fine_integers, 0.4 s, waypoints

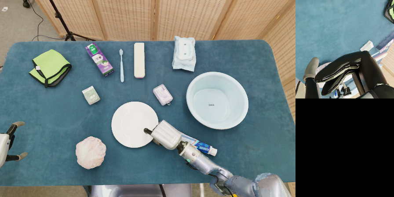R 360 -41 23, -7 63 -78, 55 67 49, 33, tips -17 95 117, -33 124 141, -31 82 86, -44 80 72, -56 85 58. L 325 418 141, 44 -44 -78, 87 1 49, 100, tips 26 62 138, 36 149 138, 39 76 92, 48 77 72, 67 76 67. Camera 221 -25 806, 37 0 -93, 1 -100 1
36041,-4120,2344,-7563,-26370,-8987,3323,-1698,9535,11715,-3319,12392,14094,-3075,8243,8605,-4352,8048,7245,-5621,8476,5780,32522,41823,14121,18412,16487,515,9987,2605,6183,13817,3627,14864,13805,3863,7607,9199,4839,7658,7179,6670,7624,6735

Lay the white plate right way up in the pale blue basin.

36495,-3496,2354,-7547,-26315,-9082,0,-1343,10052,10752,-3230,11251,13735,-3075,8243,8605,-4351,8048,7245,-5625,8475,5786,32522,41823,14121,18412,16487,515,10000,2605,6170,13821,3627,14864,13805,3862,7607,9198,4838,7658,7177,6670,7624,6735
